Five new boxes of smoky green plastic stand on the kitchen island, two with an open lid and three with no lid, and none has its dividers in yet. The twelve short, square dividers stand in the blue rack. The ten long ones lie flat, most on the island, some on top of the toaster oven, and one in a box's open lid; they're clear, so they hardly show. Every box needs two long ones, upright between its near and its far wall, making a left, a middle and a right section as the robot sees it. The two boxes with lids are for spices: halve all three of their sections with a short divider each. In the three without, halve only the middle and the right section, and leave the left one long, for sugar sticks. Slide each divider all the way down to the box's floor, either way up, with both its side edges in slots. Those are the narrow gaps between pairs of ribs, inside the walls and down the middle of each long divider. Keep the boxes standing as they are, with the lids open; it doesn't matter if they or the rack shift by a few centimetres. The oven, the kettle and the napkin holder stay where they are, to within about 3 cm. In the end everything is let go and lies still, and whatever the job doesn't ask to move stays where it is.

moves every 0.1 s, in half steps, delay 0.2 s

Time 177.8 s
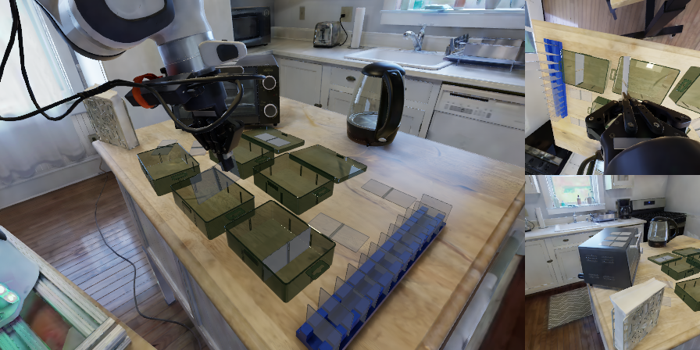C533 R483567360518598493425519563002e385436321

R556520457505514523498
R556520455507514523498
R551518460505512523498
R545522466506510521498
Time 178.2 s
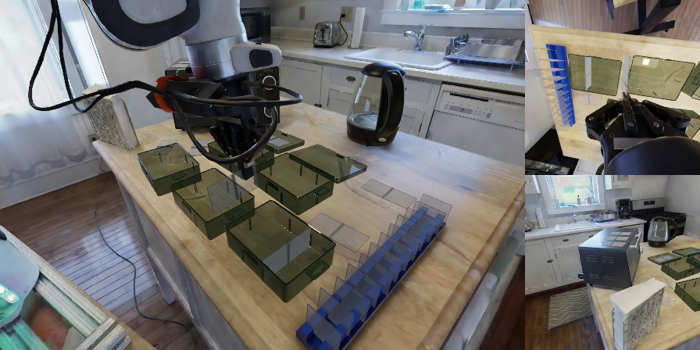C533 R492567352512599498430510570002e391437324

R535524476504506520498
R528526484505504518498
R523526488503504516498
R517524493503502516498
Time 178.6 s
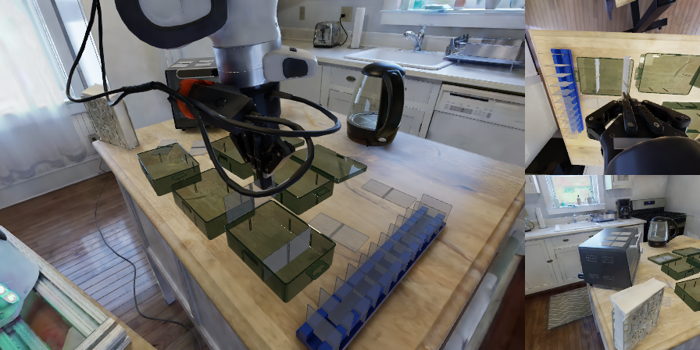C533 R499568346507600501433504575002e397438326

R512522495501502515498
R511520497502502513498
R509520497502502513498
R509520497504500514498
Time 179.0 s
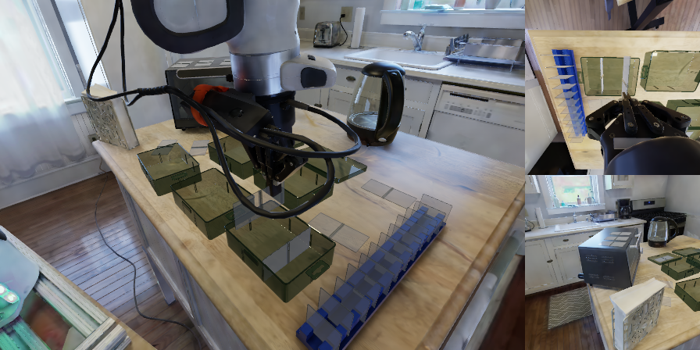C533 R502570344505600503436501577002e401439328

R506518500504500514498
R501516503502498513498
R498516508501498511498
R494514511501498511498
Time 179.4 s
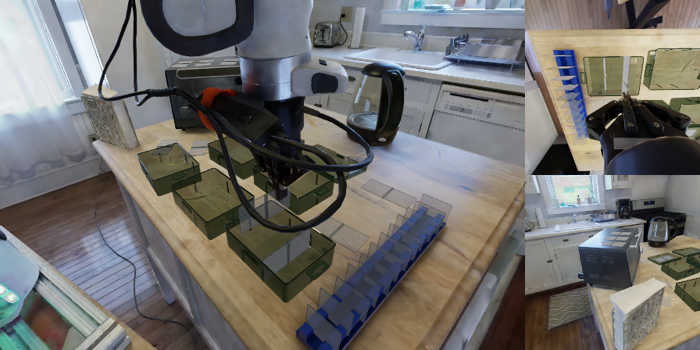C533 R504570342504600504437499578002e403440329

R492514512501498511498
R492514512501498511498
R496512511501496509498
R499510510500498506498
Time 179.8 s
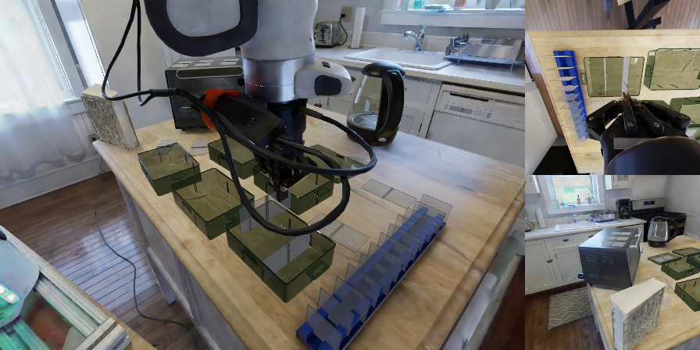C533 R503571342501600504437498578002e404441330

R499506508
R500502506
R499500504
R497498501
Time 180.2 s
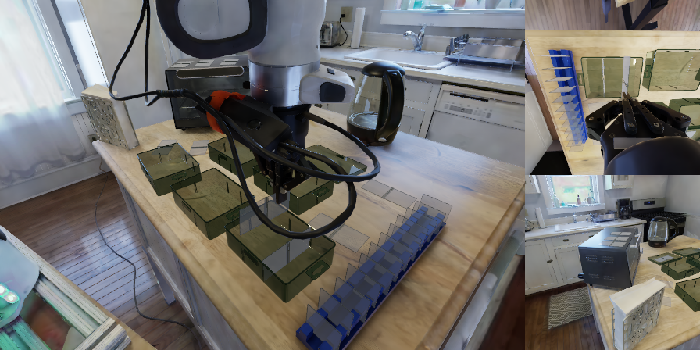C533 R503573343498600504436496577002e406441331

R498496499
R498496499
R498496499
R496496499
R496496499
R496496499
R496496499
R496496499
R498498499503500497498
hold
R496500499507500492498
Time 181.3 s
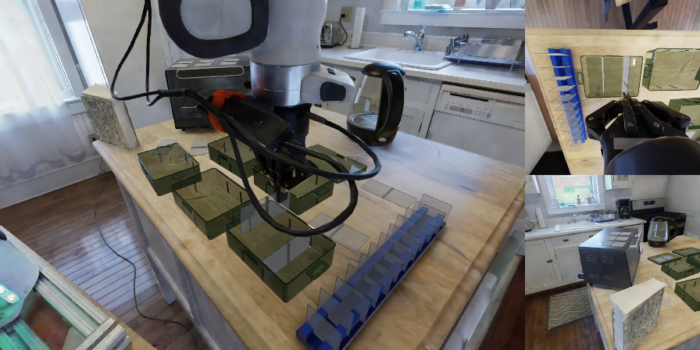C533 R504572344499600504436496577002e406441331

R498502499510500489498
R499502497508498488498
R499502497505498491498
R501502498502498494498
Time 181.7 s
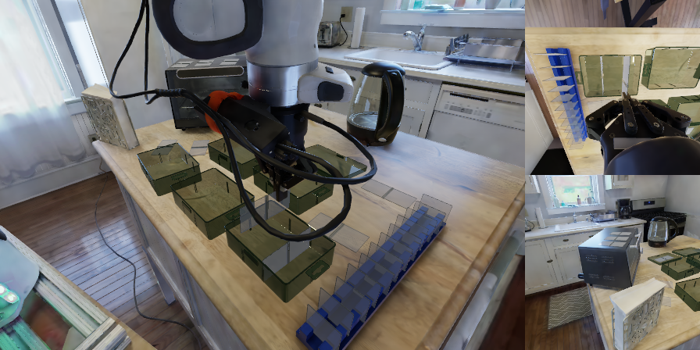C533 R503572344501600508437495578002e405441330

R502504501502498494498
R504504499
R503504499
hold
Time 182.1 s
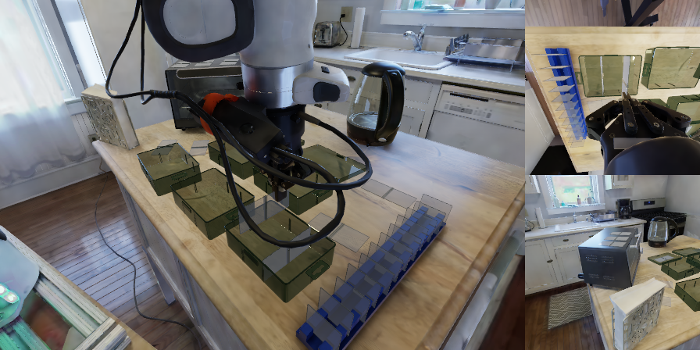C533 R503572344503600509437495577002e404440330

hold
hold
hold
hold
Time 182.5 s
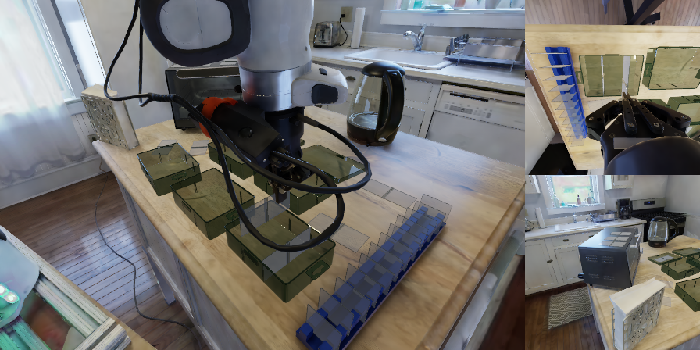C533 R503572343504600509436496577002e404440329

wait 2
R499504502
R501508503
R501508503
R502508501
R504506499
R504506499
